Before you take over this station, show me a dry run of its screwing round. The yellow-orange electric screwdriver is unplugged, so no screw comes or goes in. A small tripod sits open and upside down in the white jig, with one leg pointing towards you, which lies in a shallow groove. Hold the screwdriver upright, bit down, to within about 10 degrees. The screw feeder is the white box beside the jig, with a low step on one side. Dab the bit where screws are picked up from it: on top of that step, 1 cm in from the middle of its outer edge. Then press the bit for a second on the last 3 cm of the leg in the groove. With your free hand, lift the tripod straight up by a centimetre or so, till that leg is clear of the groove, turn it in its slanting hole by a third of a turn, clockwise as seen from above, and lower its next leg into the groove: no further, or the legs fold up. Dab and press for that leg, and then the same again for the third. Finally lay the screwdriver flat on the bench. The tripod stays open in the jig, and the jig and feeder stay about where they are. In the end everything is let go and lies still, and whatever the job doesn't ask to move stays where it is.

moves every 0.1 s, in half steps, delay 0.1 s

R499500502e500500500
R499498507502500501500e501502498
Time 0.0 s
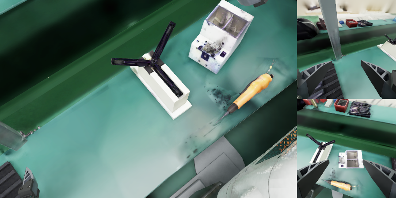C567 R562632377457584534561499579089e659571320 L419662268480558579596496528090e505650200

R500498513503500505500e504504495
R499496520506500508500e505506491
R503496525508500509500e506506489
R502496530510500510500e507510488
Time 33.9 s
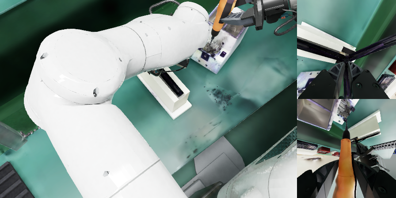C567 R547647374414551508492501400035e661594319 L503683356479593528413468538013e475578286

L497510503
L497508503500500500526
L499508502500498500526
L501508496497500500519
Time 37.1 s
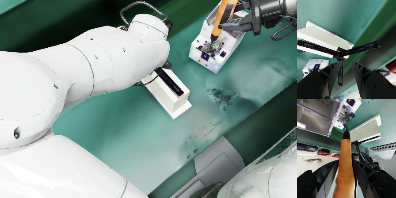C567 R547653374415552508491500400035e660593320 L495672352500590544408483534037e460565269

R494482501 L488492498505500497500
R494480501 L492492501505500497500
R493480499 L490494500504498495500
R493482499 L493494502
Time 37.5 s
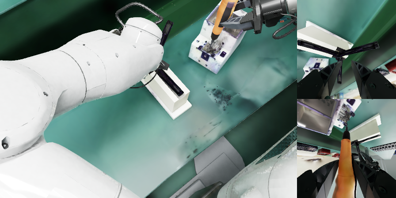C567 R547652374415552508491501400035e660594320 L494671351502589546407485534037e458565267

R494484498 L490494500503500497500
R496482499 L492494501
R494480501 L489492501504500495500
R494480501 L492492501504500495500
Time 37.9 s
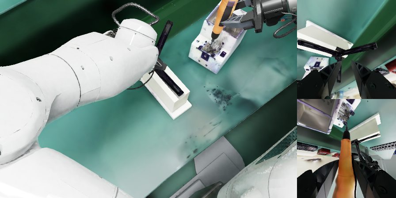C567 R547650374415552508491500400035e661594319 L493671351505588547407486534037e457565265

R494482498 L487494500505498497500
R494484498 L493494502
R493486499 L494496501
R494488501
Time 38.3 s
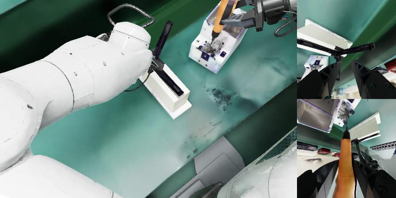C567 R547649374415552508491501400035e661594319 L491670351506587549407487534037e455565262

R494488501 L499496502
R494488501
R494490501
R496494499
R497494497
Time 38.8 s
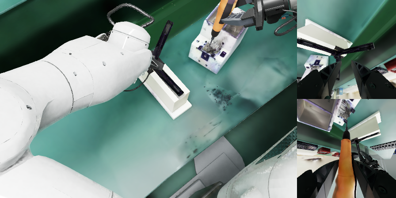C567 R547648374415552508491501400035e661594319 L491670351506587549407488533037e455565262

R498496499
hold
hold
hold
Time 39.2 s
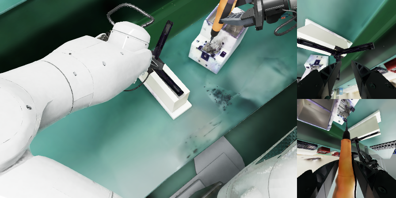C567 R547648373414551508492501400035e660594320 L491670351506587549407487533037e455565262

R481496485501494498490e496498512
R436490445500480500490e480490540
R391486390500462500490e461478574
R379486347501450498490e445466589
R396490333501448496490e438460589
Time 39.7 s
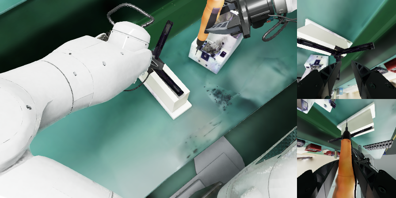C567 R532645359414551493509502400035e656591328 L491670351506587550407487533037e455565262

R429498349499456494490e442464571
R463502400501472496490e459476544
R490504458500490497490e483486517
R499504492
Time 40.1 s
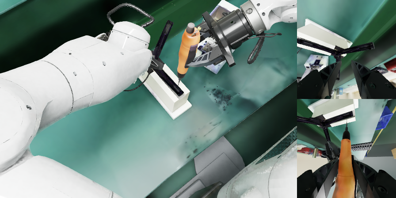C567 R519644335420553472534502406035e646585341 L491670351506587550407487533037e455565262

hold
hold
hold
R501514498
R501524498
